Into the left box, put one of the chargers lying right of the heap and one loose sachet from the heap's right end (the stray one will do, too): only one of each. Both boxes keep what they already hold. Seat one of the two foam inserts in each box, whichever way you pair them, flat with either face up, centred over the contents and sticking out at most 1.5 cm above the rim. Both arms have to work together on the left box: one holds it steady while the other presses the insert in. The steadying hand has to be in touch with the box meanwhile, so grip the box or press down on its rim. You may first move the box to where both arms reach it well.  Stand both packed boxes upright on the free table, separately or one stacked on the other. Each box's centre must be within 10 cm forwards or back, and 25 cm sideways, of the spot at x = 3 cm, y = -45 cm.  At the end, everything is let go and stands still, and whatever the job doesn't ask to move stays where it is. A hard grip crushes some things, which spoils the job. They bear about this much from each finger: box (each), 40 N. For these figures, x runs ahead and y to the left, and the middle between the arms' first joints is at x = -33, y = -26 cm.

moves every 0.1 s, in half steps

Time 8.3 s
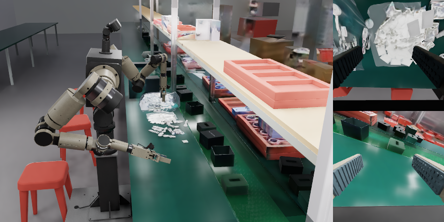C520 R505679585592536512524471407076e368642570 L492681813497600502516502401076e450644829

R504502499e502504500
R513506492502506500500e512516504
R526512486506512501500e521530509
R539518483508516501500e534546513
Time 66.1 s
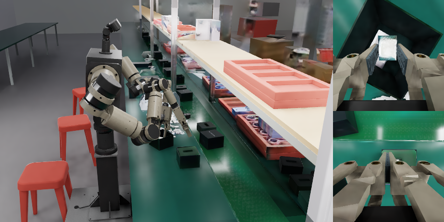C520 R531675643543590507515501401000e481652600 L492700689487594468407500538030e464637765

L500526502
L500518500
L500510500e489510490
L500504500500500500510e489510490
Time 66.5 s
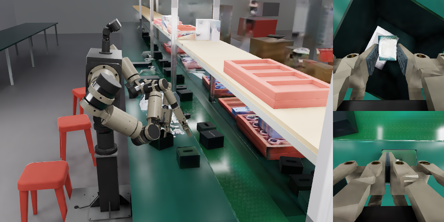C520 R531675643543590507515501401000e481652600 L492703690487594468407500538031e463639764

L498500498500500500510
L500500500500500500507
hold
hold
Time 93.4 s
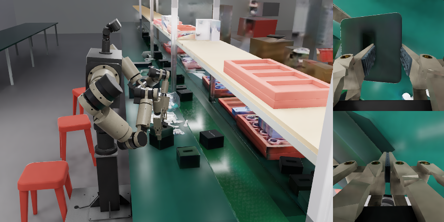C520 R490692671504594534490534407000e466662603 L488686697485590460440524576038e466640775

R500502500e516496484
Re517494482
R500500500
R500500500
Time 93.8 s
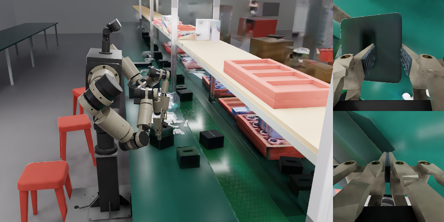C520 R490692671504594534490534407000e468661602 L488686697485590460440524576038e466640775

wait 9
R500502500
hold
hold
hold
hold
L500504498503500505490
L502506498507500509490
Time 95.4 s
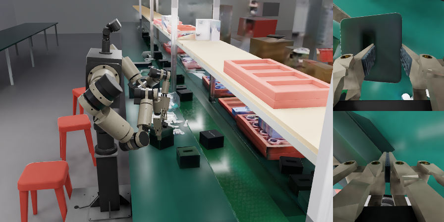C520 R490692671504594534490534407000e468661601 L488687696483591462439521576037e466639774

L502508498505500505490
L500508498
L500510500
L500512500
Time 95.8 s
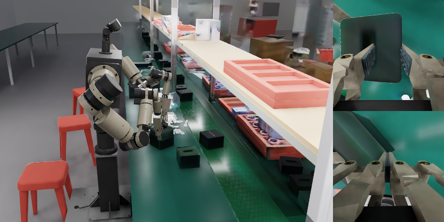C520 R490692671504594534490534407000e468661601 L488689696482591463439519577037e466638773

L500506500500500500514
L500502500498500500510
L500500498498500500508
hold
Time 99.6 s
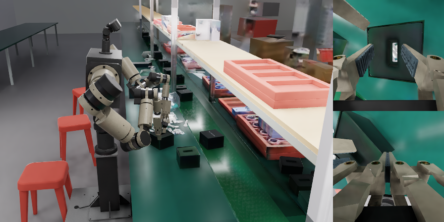C520 R490692671504594534490534407000e470660600 L492689689490590458440528575046e465639770

L500476500
L500480500
R500484500 L500472500
R500470500 L500460498
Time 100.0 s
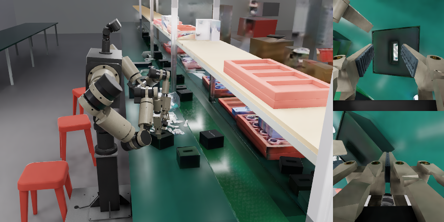C520 R490690671504594534490534407000e471659601 L492684689489590458440528575046e466637770

R502458500500500500530e527478512 L502456498
R502450500500500500530e532472513 L502454500
R502456500500500498523 L500462500
R502466502502500498506 L500470498
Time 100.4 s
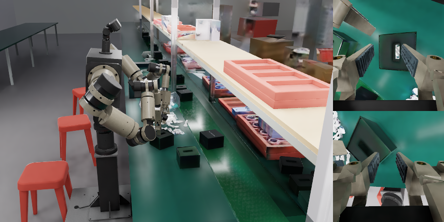C520 R490680671504594534490534407029e476655605 L492675689490590458440528575046e468633769

R502482502 L500484498
R500496500 Le507492507
Le505494509
hold
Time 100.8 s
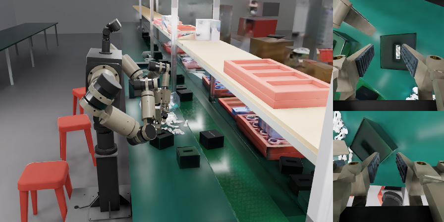C520 R490679671504594535490535407029e476654605 L492674689490590458441528575046e469631769

hold
hold
hold
hold
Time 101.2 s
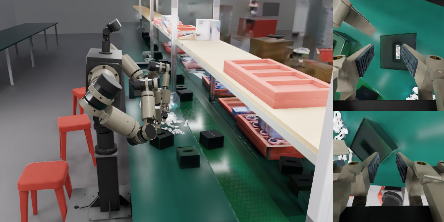C520 R490679671504594535490535407029e476654605 L492674689490590458441528575046e469631769

hold
hold
hold
hold
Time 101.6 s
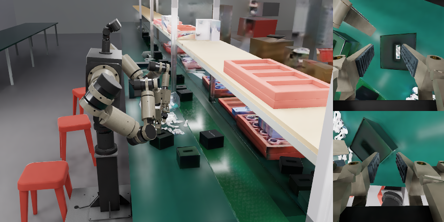C520 R490679671504594535490535407029e476654605 L492674689490590458440528575046e469631769

hold
hold
hold
hold
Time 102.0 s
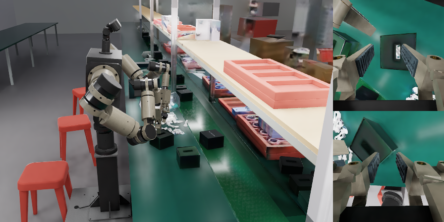C520 R490679671504594535490535407029e476654605 L492674689490590458440528575046e469631769

done
